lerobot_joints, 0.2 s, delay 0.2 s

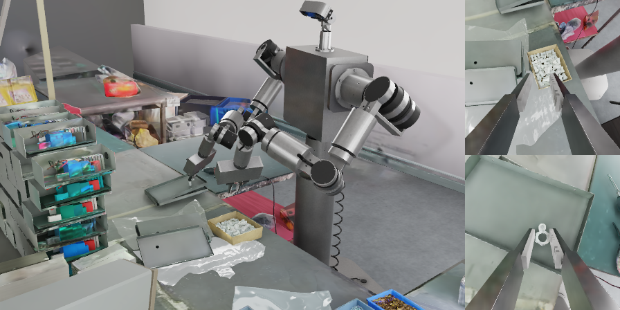R joints 134 -106 28 49 5 -103 -74, 430 -313 94, 19 -49 -85, -81 -57 14, 18. L joints -128 -81 144 -94 -57 80 32, 406 143 226, -5 -55 -83, -100 6 3, 22. Camera 951 1612 924, -32 -88 -34, -94 35 0
{"right_j1.pos": 134.3, "right_j2.pos": -105.5, "right_j3.pos": 28.0, "right_j4.pos": 48.9, "right_j5.pos": 4.9, "right_j6.pos": -102.6, "right_j7.pos": -74.2, "right_grip.pos": 24, "left_j1.pos": -128.2, "left_j2.pos": -80.7, "left_j3.pos": 144.4, "left_j4.pos": -94.0, "left_j5.pos": -57.1, "left_j6.pos": 80.4, "left_j7.pos": 32.1, "left_grip.pos": 28}

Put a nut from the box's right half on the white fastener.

{"right_j1.pos": 135.1, "right_j2.pos": -104.4, "right_j3.pos": 28.0, "right_j4.pos": 46.8, "right_j5.pos": 5.8, "right_j6.pos": -99.8, "right_j7.pos": -75.0, "right_grip.pos": 0, "left_j1.pos": -128.2, "left_j2.pos": -80.7, "left_j3.pos": 144.4, "left_j4.pos": -94.0, "left_j5.pos": -57.1, "left_j6.pos": 80.4, "left_j7.pos": 32.1, "left_grip.pos": 28}
